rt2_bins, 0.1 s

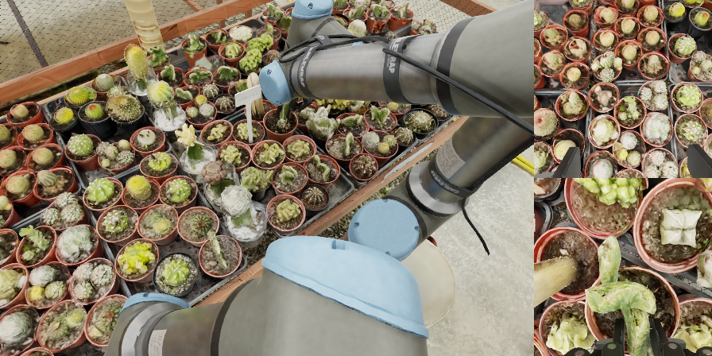R 425 -373 147, 12 7 -99, -87 -48 -14, 25. L 375 336 449, 48 1 -88, 0 -100 -1, 88. Camera -74 52 789, 45 -33 -83, -59 -81 0

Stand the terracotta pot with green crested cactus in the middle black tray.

0 128 128 125 128 128 128 255 128 128 128 128 128 128 0
